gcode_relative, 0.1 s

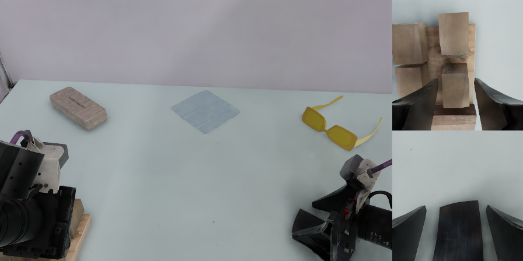R 333 -191 32, 54 80 -28, 82 -57 -4, 85. L 245 251 71, 61 0 -79, -5 -100 -3, 51. Camera -34 7 565, 75 3 -67, 5 -100 1

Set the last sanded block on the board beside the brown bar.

T1 G91 G1 X-3.0 Y-5.8 Z14.8 A0.0 B-0.2 C-0.1 S84.4
T2 G91 G1 X-5.7 Y0.7 Z13.8 A-0.1 B0.0 C0.1 S51.3
